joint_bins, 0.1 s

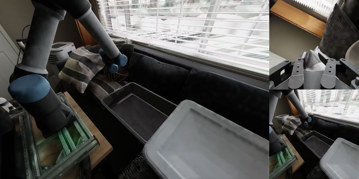R joints -175 -51 111 -75 21 -104, 540 411 418, 27 96 9, 46 -5 -89, 27. Camera 67 -539 782, 52 59 -62, 71 -70 -6

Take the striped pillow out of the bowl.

128 130 141 125 136 125 0
